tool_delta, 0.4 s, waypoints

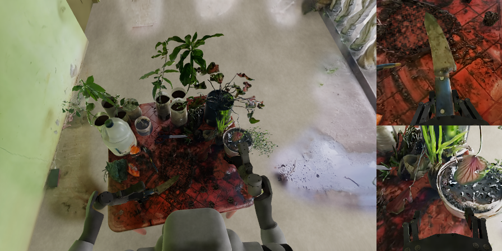R 224 1057 422, -19 58 79, 98 1 22, 72. L -233 1169 242, 65 71 28, 40 -1 -92, 29. Camera 1228, -1 87 49, 100 1 0

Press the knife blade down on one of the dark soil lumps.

R489470485513496487487 L535502493492500510471
